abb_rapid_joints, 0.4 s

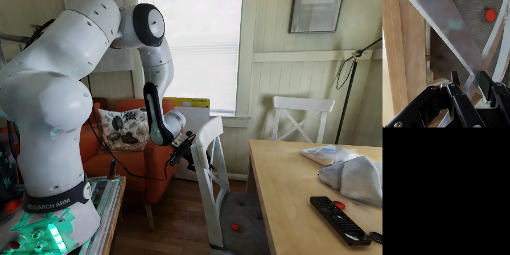R joints 52 44 -2 -118 -90 132 66, 468 324 -43, 71 -34 -62, -58 23 -78, 33. Camera 233 -433 419, 18 93 -31, 98 -19 -1
MoveAbsJ [51.9,44.4,-2.5,-118.0,-89.6,131.9,65.7], vmax, fine, tool0;
g_MoveTo 33.1;

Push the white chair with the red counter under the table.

MoveAbsJ [49.5,45.7,-5.0,-116.3,-92.2,133.6,64.0], vmax, fine, tool0;
g_MoveTo 32.7;
